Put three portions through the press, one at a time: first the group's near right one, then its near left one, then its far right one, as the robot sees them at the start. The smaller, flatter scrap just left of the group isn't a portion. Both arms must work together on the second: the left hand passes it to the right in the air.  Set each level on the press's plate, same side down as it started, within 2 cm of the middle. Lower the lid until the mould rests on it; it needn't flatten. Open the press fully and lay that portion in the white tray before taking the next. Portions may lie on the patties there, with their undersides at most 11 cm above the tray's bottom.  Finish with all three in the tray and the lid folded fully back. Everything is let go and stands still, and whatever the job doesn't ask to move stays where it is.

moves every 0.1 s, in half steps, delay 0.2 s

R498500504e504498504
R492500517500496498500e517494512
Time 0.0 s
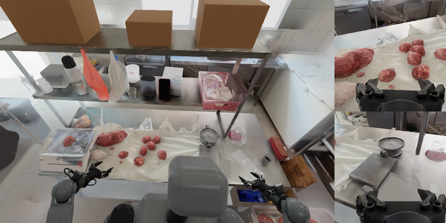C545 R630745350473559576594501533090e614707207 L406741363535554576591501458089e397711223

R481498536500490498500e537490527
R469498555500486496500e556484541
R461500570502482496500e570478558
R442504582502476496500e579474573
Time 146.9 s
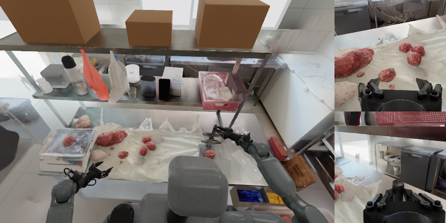C545 R590716422438529573575495566026e652695274 L406742363535554576590501457083e397711223

R486514443514478483490
R484516443514480481490
R484520443516482478490
R484522441516482478490
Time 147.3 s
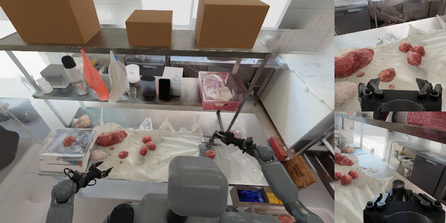C545 R588718409430531564560476577026e651700267 L406742363535554576590501457083e397711223

R484526443518484478490
R485528445518488478490
R487532445518490478490
R487534445520488478490
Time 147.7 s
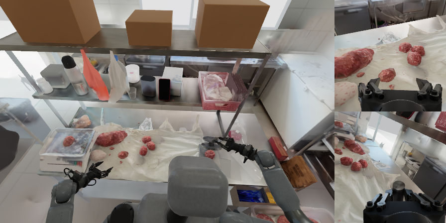C545 R586722400429534561547459578026e649704260 L406742363535554576590501457083e397711223

R487536449520492480490
R489538453520496482490
R489540453522496482490e472516436
R492542455522498482490e470514437
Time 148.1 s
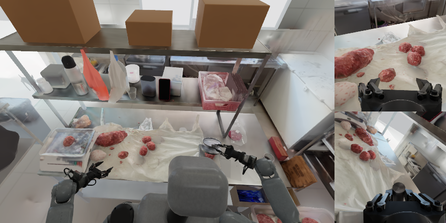C545 R584729389430535562533438572026e644711248 L406742363535554576590501457083e397711223

R494546458520500482490
R492542463521500484490
R496526476513502491490
R496522480511502493490
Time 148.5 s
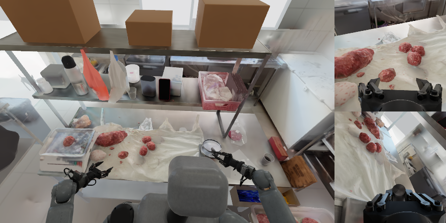C545 R583738381434534567522424561025e638714237 L406742363535554576590501457083e397711223

R494524480513500491490
R496524482511502493490
R496518484510502495490
R497514488508502495490
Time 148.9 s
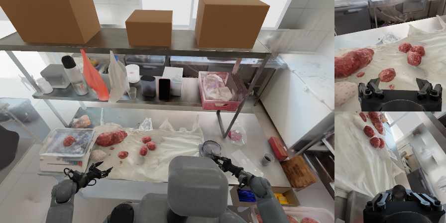C545 R582742377437532571518417553026e633717231 L406742363535554576590501457083e397711223

R495512490506500497490
R495510490506500497490
R495510490
R495508492504500498490
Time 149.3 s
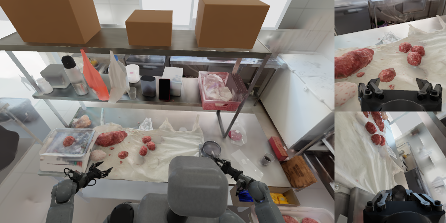C545 R582745376439530573516414549026e630720227 L406742363535554576590501457083e397711223

R495508492506500497490
R495510492
R495508492504500498490
R495504494
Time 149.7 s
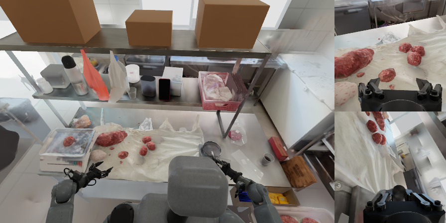C545 R582747375440529574515413546026e628721225 L406742363535554576590501457083e397711223

R496502496
R496500496
R496500496
R496500496
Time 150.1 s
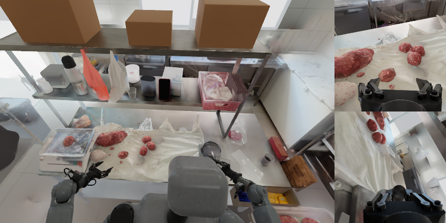C545 R582747375440528575515412545026e628721226 L406742363535554576590501457083e397711223

R496500496
R496500496
R496500496
R496490502492498503490
R497478508487496507490
R496460520479494512490
R497448530473494517490
R500444540474496519490
R500446544474496519490
